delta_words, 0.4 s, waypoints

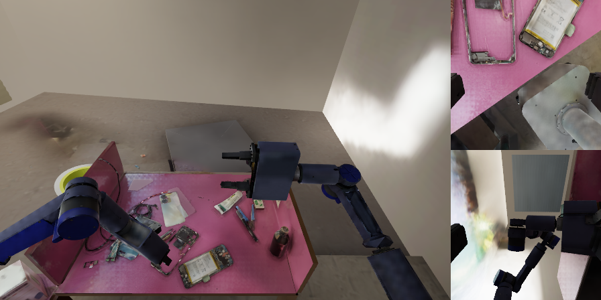R 15 333 371, -100 0 0, 0 100 0, 82. L -166 568 297, 30 95 9, 83 -21 -52, 82. Base. Camera 710, 2 59 81, 100 -3 0

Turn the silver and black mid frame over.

R right 0 tipaway 0 L down 1 tipaway 0 B519500500
